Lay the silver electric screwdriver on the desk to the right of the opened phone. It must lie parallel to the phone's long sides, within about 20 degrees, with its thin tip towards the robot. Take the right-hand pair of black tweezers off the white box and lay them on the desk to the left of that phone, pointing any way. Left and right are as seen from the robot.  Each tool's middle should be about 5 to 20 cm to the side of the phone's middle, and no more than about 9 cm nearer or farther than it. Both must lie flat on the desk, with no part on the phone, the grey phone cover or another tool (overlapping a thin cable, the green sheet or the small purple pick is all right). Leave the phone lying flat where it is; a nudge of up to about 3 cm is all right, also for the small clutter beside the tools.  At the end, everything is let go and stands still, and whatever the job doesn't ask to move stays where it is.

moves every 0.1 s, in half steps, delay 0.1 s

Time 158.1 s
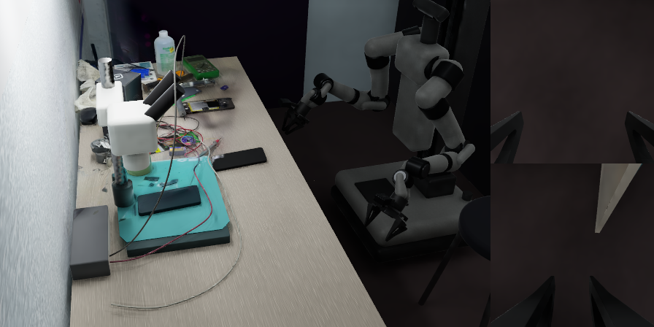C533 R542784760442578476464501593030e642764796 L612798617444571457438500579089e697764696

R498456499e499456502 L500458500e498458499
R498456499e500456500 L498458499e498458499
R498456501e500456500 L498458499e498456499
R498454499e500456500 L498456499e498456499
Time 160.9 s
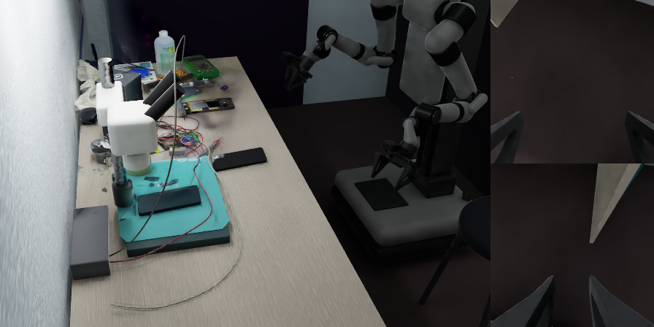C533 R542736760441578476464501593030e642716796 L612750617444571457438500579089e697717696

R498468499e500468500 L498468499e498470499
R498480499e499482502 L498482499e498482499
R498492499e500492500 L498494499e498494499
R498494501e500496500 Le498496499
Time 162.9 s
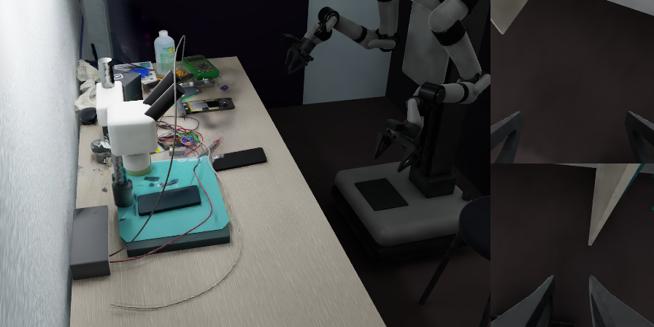C533 R542719761442578476464501593030e642698796 L613733617445571457438500579089e697699696

R500456500e500456500 L500458500e499458502
R501456498e500456500 L500456500e498458501
R501456498e500456500 L500456500e500458500
R501456498e500456500 L500456500e500456500
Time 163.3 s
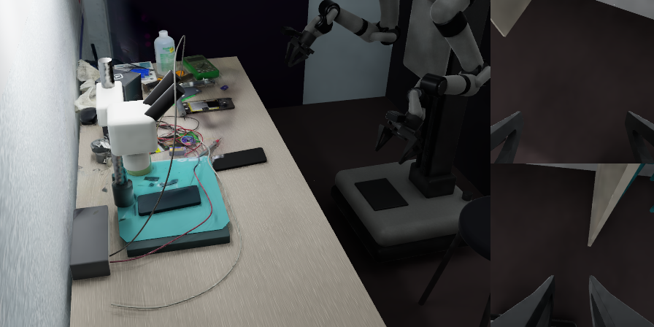C533 R542712761442578477464501593030e642691796 L613726617445571457438500579089e697692696

R501456498e500456500 L500458500e500456500
R501456498e500456500 L500458500e499456502
R501456498e500456500 L500456500e500458500
R501456498e500456500 L500456500e500458500
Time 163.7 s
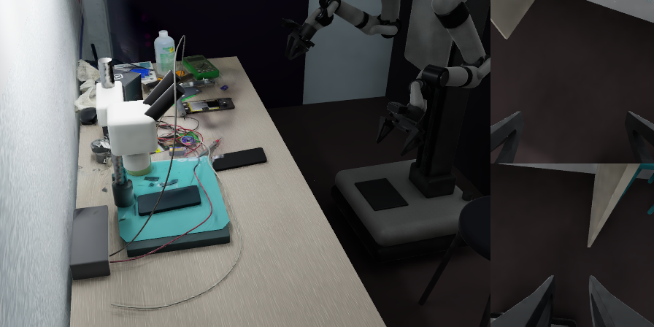C533 R542705761442578477464501593030e642684796 L613719617445571457438500579089e697685696

R501458498e500456500 L500458500e499458502
R501458498e500456500 L500458500e500456500
R501456498e500456500 L500456500e500456500
R501456498e500456500 L500456500e498456499
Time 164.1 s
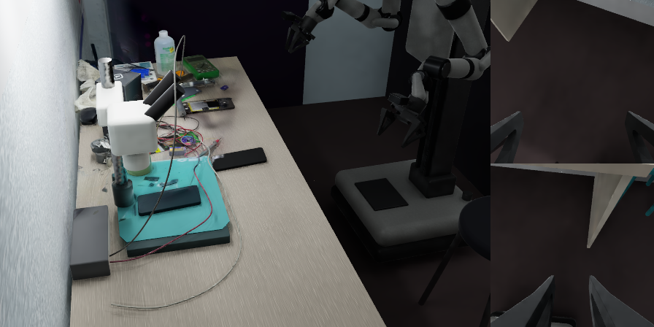C533 R542698761442578477464501593030e642677796 L613712617445571457438500579089e697678696

R501456498e500456500 L500456500e498458499
R501456498e500456500 L500456500e500458500
R501456498e500456500 L500458500e499458502
R501456498e500456500 L500458500e499456502
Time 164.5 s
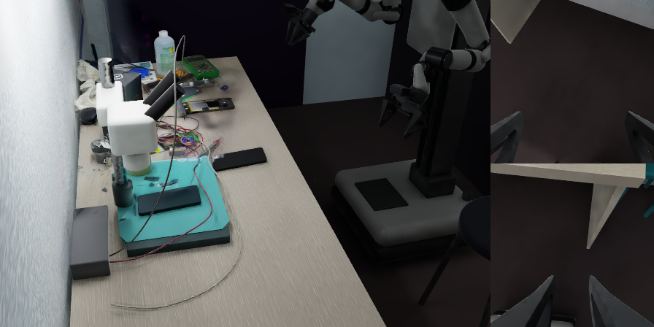C533 R542691761442578477464501593030e642670796 L613705617445571457438500579089e697671696

R501456498e500456500 L500456500e500456500
R501456498e500456500 L500456500e500456500
R501456498e500456500 L500456500e499458502
R499456498e500456500 L500456500e499456502
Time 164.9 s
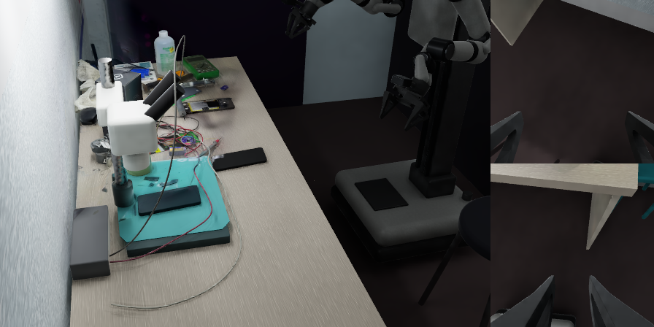C533 R542684761442578477464501593030e642663796 L613698617445571457438500579089e697664696

R499456498e500456500 L500458500e500456500
R501456498e500456500 L500458500e500458500
R501458498e502458501 L500456500e499458502
R501456498e500458500 L500456500e498458501
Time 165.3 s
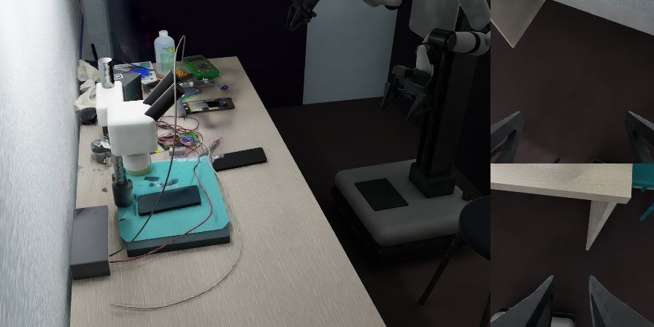C533 R542677761442578477464501593030e642656796 L613691617445571457438500579089e697657696

R501456498e502456501 L500458500e500456500
R501456498e502456501 L500456500e500456500
R501456498e502456501 L500456500e500456500
R501456498e500458500 L500456500e499458502
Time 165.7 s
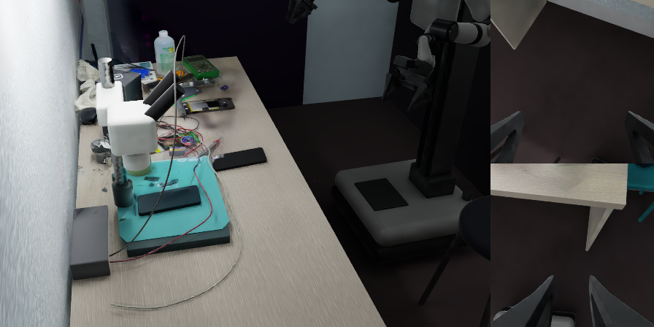C533 R542670761442578477464501593030e642649796 L613684617445571457438500579089e697650696

R501470498e500472500 L500472500e499472502
R501486498e502486501 L500486500e500486500
R501496498e502494501 L500496500e500494500
Re500498500 Le499498502
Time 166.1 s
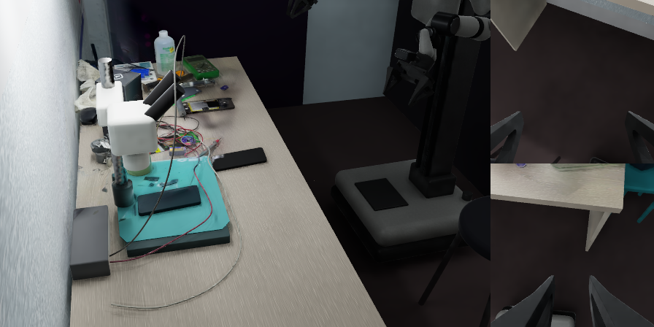C533 R542666761442578477464501593030e641646796 L613680617445571457438500579089e696646696

Re500498500 Le499498502
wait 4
B505501500
B510502500
B514503500
B517504500
B518504500
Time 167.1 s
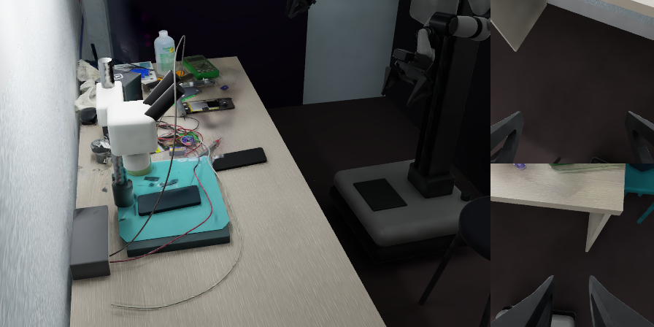C533 R540666759442578476464501593030e639646795 L610680616445571456438500579089e694646695

B518504500
B519504500
B519505500
B519505500
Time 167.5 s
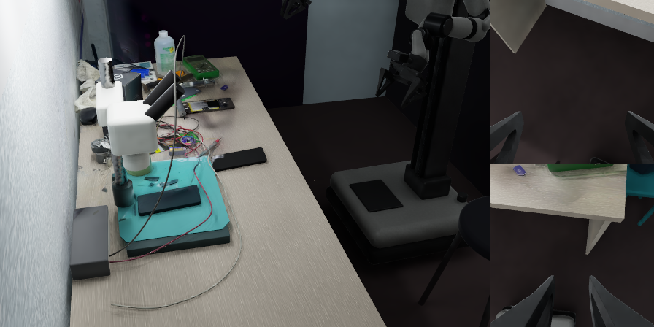C533 R535666757442578476464501593030e634646793 L605680614445571456438500579089e689646693

B519505500
B519505500
B518505500
B518505500
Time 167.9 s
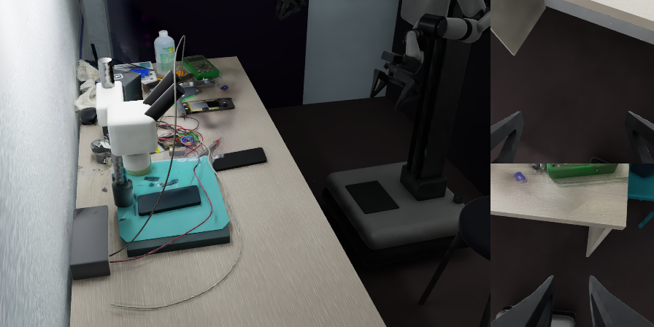C533 R531666755442578476464501593030e630646791 L601680612445571456438500579089e685646691

B518505500
B519505500
B519505500
B519505500
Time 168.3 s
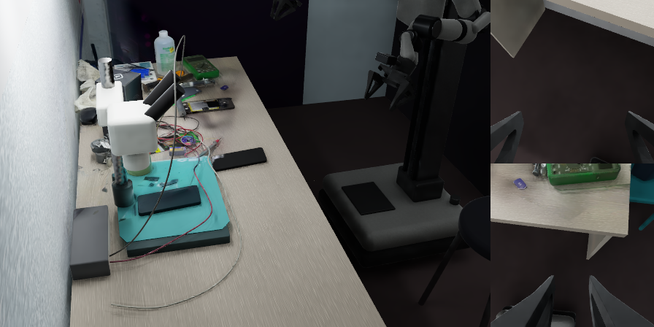C533 R527666753442578476464501593030e626646788 L597680609445571456438500579089e681646688

B519505500
B519505500
B519504500
B518504500
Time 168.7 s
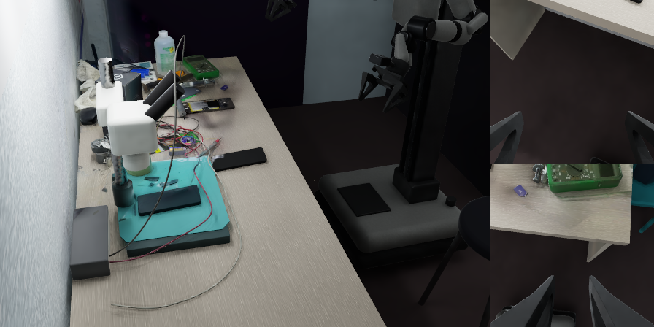C533 R522666750442578476464501593030e622646786 L592680607445571456438500579089e676646686

B518504500
B518505500
B518505500
B519505500
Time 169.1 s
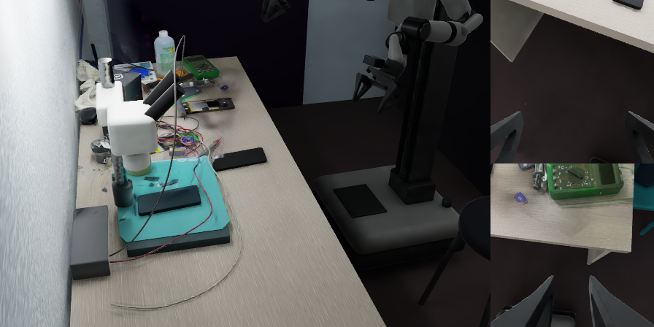C533 R518666748442578476464501593030e617646784 L588680605445571456438500579089e672646684

B519505500
B519505500
B519505500
B519505500
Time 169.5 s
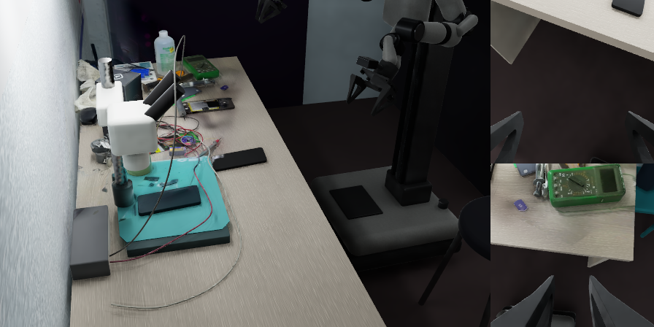C533 R513666746442578476464501593030e613646781 L583680602445571456438500579089e667646682

B519505500
B518505500
B518505500
B518505500
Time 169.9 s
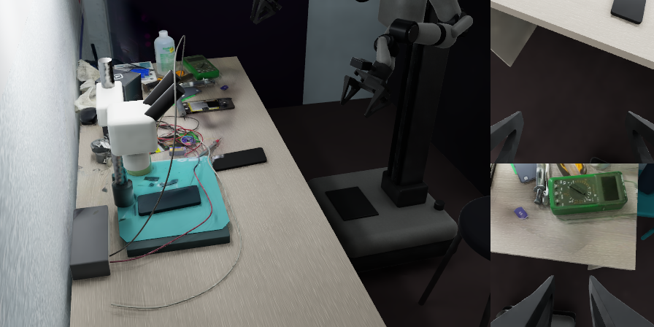C533 R509666743442578476464501593030e608646779 L579680600445571456438500579089e663646679

B518505500
B519505500
B519505500
B519504500
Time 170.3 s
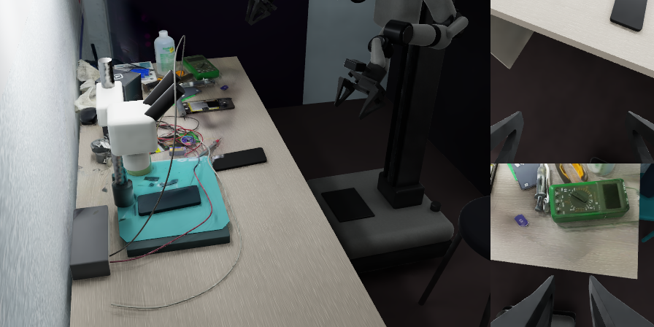C533 R504666741442578476464501593030e604646777 L575680598445571456438500579089e659646677

B519504500
B519504500
B519505500
B518505500
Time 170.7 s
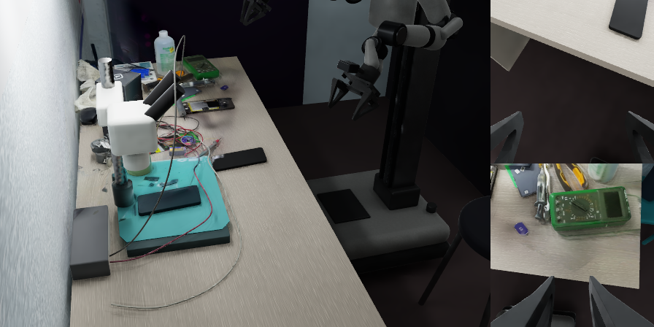C533 R500666739442578476464501593030e599646774 L570680595445571456438500579089e654646675

B518505500
B518505500
B519505500
B519505500
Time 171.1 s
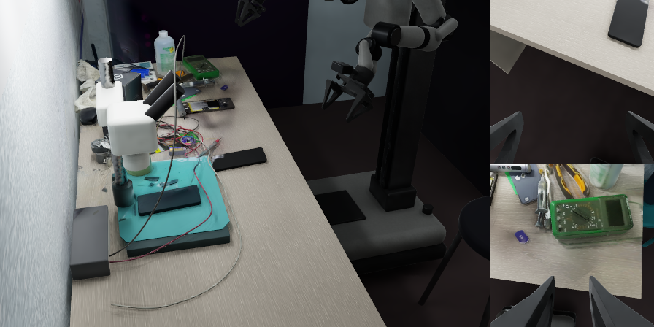C533 R495666736442578476464501593030e594646772 L565680593445571456438500579089e649646672

B519505500
B519505500
B518505500
B518505500
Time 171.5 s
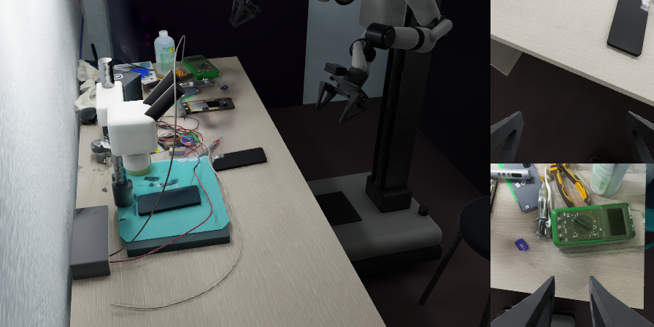C533 R491666734442578476464501593030e590646770 L561680591445571456438500579089e645646670

B518505500
B519505500
B519505500
B519504500
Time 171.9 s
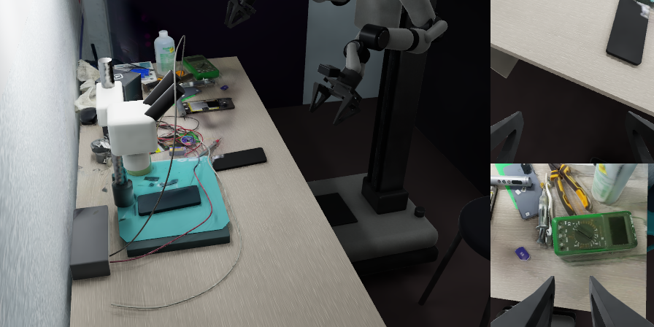C533 R486666731442578476464501593030e585646767 L556680588445571456438500579089e640646667

B519504500
B519504500
B519505500
B519505500
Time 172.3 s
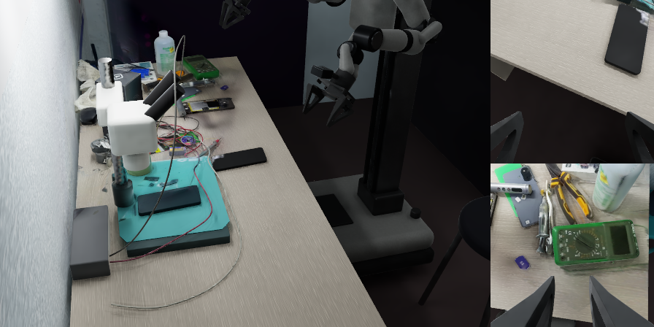C533 R482666729442578476464501593030e581646765 L552680586445571456438500579089e636646665

B518505500
B518505500
B518505500
B518505500
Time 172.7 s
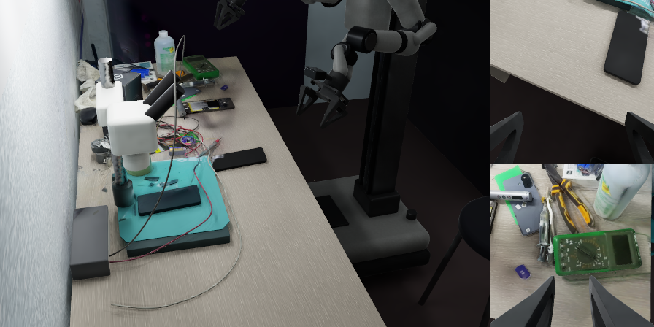C533 R478666727442578476464501593030e577646763 L548680584445571456438500579089e632646663

B519505500
B519505500
B519505500
B519505500
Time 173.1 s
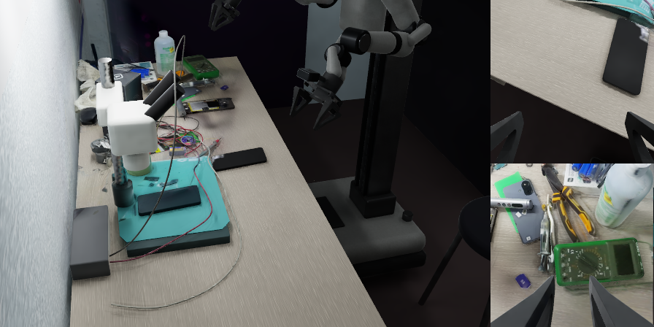C533 R473666725442578476464501593030e572646760 L543680581445571456438500579089e627646661

B519505500
B519505500
B518505500
B518505500
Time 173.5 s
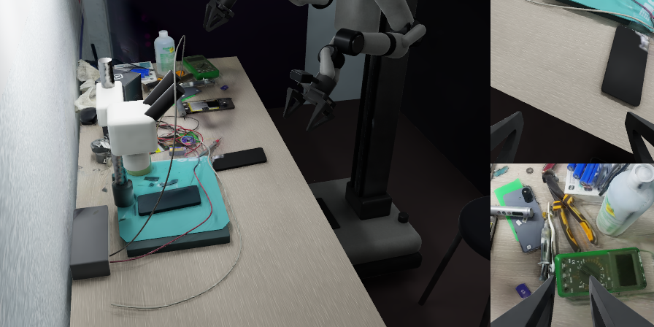C533 R469666722442578476464501593030e568646758 L539680579445571456438500579089e623646658

B518504500
B518504500
B519504500
B519505500
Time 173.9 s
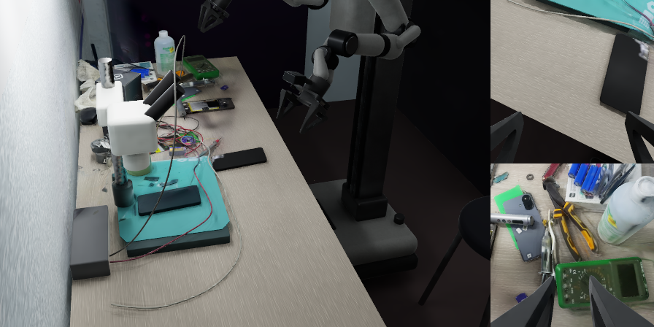C533 R464666720442578476464501593030e563646755 L534680577445571456438500579089e618646656

B519505500
B519505500
B519505500
B519505500
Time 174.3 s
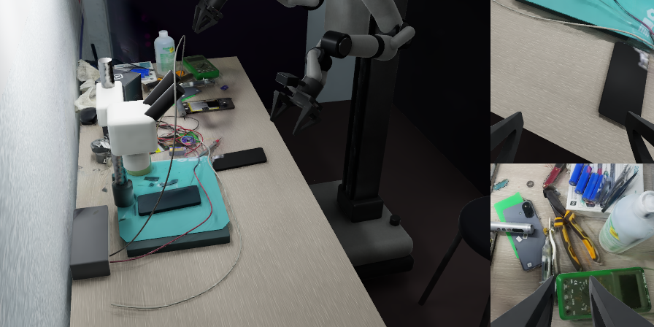C533 R460666718442578476464501593030e559646753 L530680574445571456438500579089e614646654

B518505500
B518505500
B518505500
B519505500
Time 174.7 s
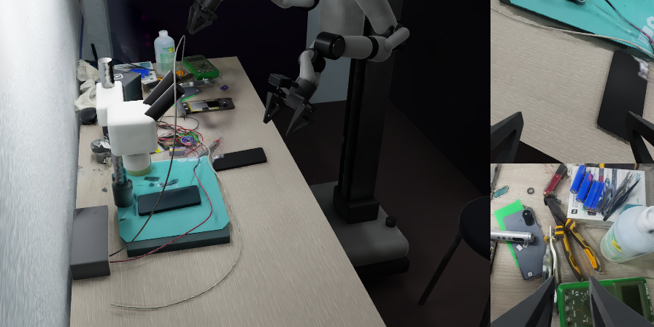C533 R455666715442578476464501593030e555646751 L525680572445571456438500579089e609646651

B519505500
B519505500
B519505500
B518505500
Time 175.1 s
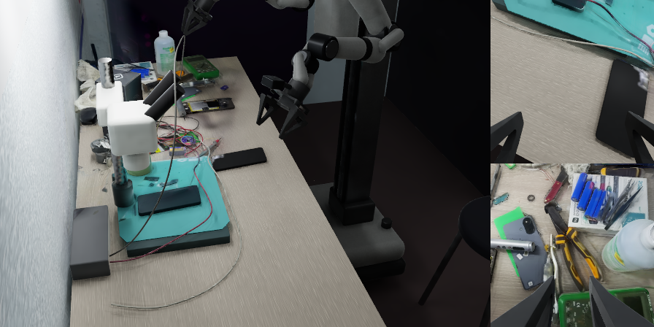C533 R451666713442578476464501593030e550646749 L521680570445571456438500579089e605646649

B518505500
B518504500
B519504500
B519504500
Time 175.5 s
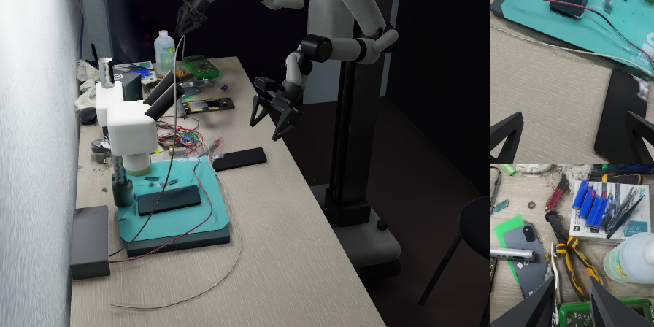C533 R446666711442578476464501593030e546646746 L517680567445571456438500579089e601646647

B519505500
B519505500
B519505500
B519505500
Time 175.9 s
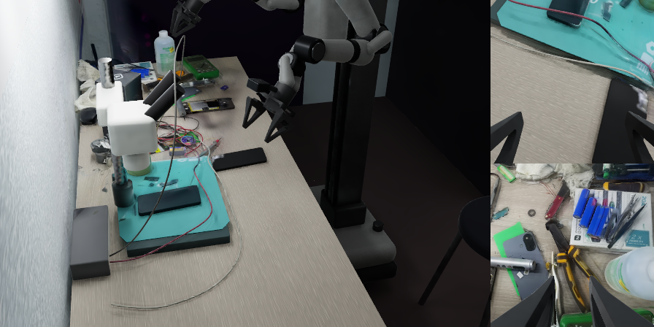C533 R442666708442578476464501593030e541646744 L512680565445571456438500579089e596646644

B518505500
B518505501
B518505500
B518505500
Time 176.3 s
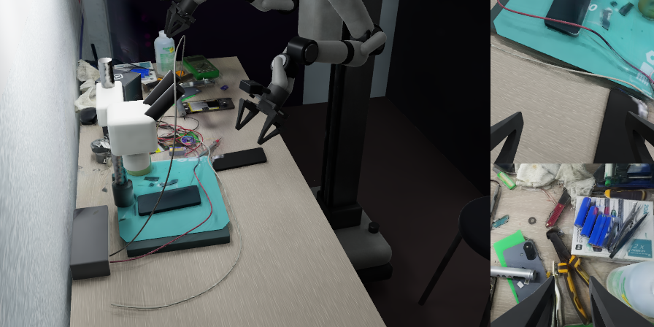C533 R437666706442578476464501593030e537646742 L508680563445571456438500579089e592646642

B519505500
B519505500
B519505500
B519505500
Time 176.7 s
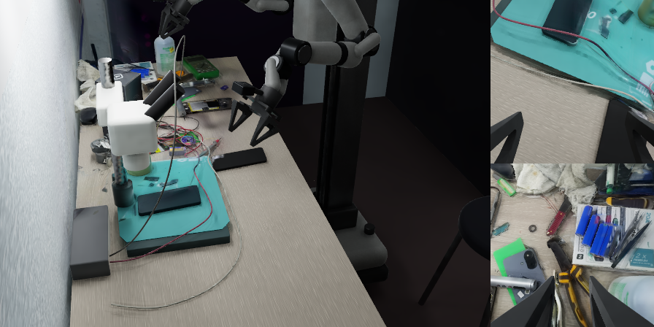C533 R433666704442578476464501593030e532646739 L503680560445571456438500579089e587646640

B519505500
B519504500
B518504500
B518504500
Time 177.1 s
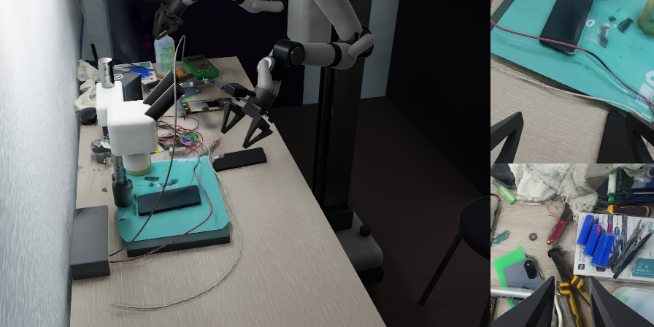C533 R428666701442578476464501593030e528646737 L498680558445571456438500579089e583646637

B518505500
B514504500
B509503500
B505502500
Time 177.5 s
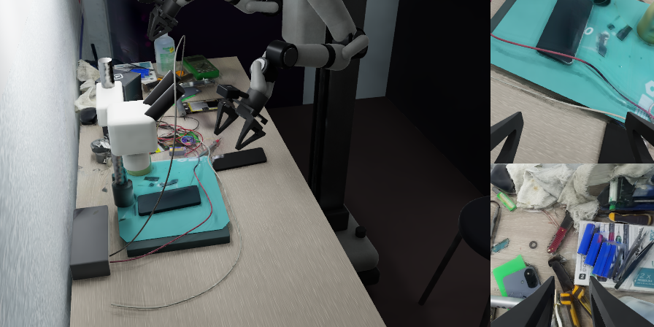C533 R425666699442578476464501593030e524646735 L495680556445571456438500579089e579646636

hold
hold
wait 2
R481500522501512496500
R462504543502524494500
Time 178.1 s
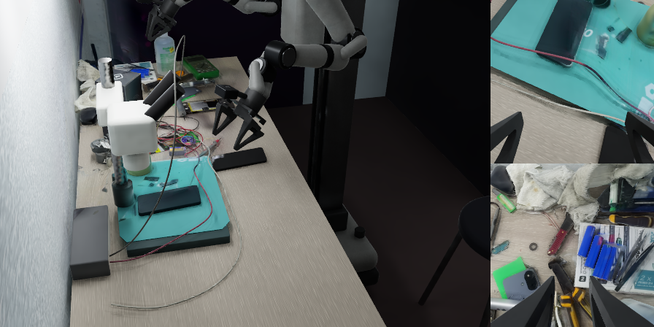C533 R424667700442579478465501594030e522646733 L494680556445571456438500579089e578646635

R448502556500532494500
R447500553500534492500
R465498534502522494500
R464496531501522496500
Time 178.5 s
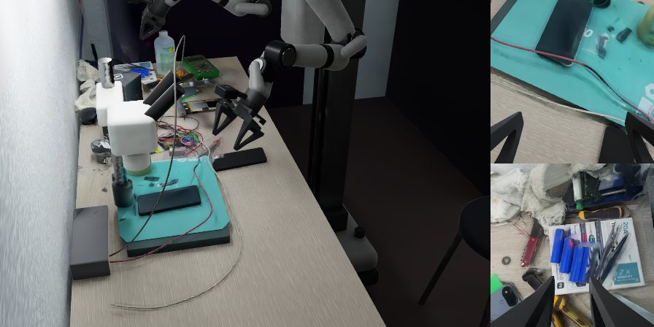C533 R415669710443582490485502599030e516645725 L494680556445571456438500579089e578646635

R457504548502530494500
R466502538502522494500
R474506524500518494500
R473520534500524487500e457476448
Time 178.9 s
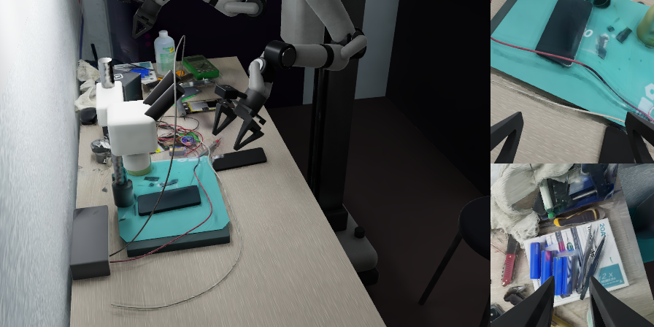C533 R408672719447585502504500600030e507642717 L494680556445571456438500579089e578646635

R478536539498526477500e442466448
R482534518491518472500
R486538513492514471500
R492540521496516472500
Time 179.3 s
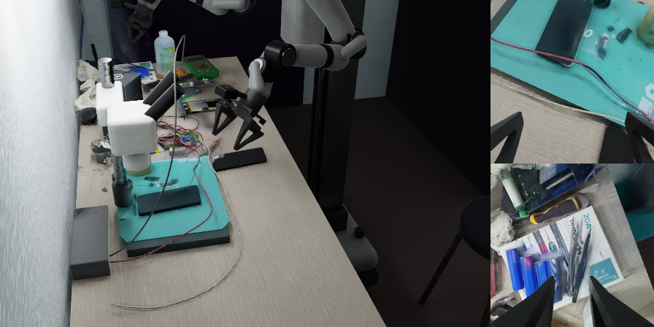C533 R405680724464593504516502599030e499637711 L494680556445571456438500579089e578646635

R497522512497510482500
R495518503498508487500
R494522507498508485500
R495528509499508483500
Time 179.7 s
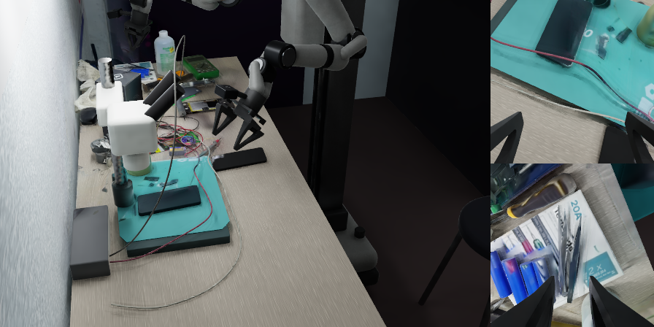C533 R406688727478597504524502597030e491630709 L494680556445571456438500579089e578646635

R492508506500504494500e473468484
R491502504e488482484
R492506493
R497512497
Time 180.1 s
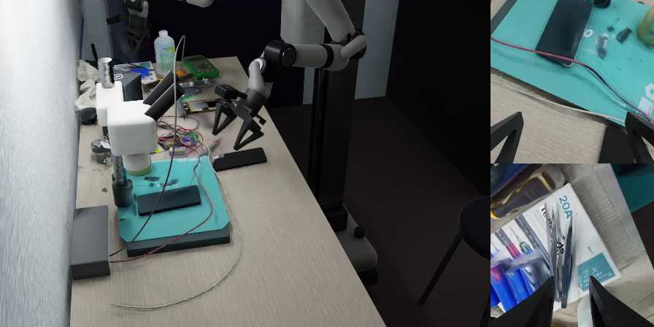C533 R405691728481598505526500597030e487626708 L494680556445571456438500579089e578646635

R499510502
R498510501
R498510501
R498512501
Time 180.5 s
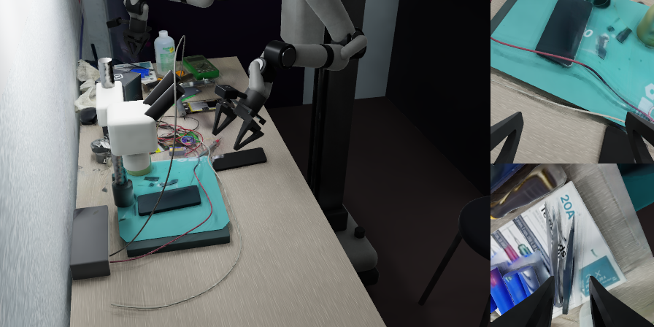C533 R406694728481598505526500597030e487626707 L494680556445571456438500579089e578646635

R498508501
Re494490492
R496498501e494490492
R495496494
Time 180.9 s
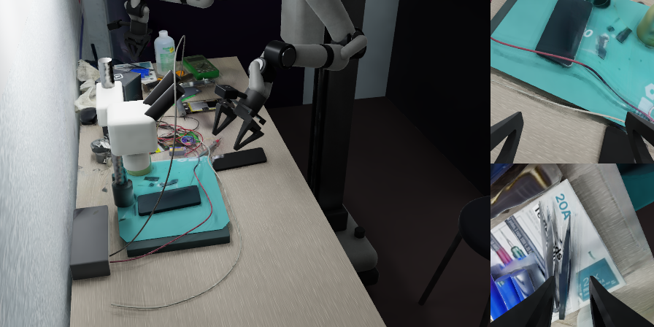C533 R406695729482598506526499597030e486625707 L494680556445571456438500579089e578646635

R494496492
R495496494
R495496496
R496496499
